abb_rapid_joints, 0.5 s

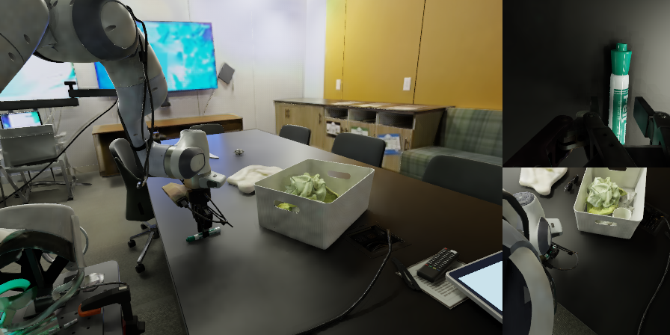R joints 40 45 2 -109 -4 154 37, 453 412 24, -2 0 -100, -13 99 0, 40. Camera 269 -441 505, 38 88 -29, 91 -41 -5
MoveAbsJ [39.6,45.0,2.2,-108.8,-4.3,154.4,36.9], vmax, fine, tool0;
g_MoveTo 39.7;

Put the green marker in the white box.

MoveAbsJ [39.5,45.5,2.1,-108.4,-4.9,155.0,36.8], vmax, fine, tool0;
g_MoveTo 0.0;
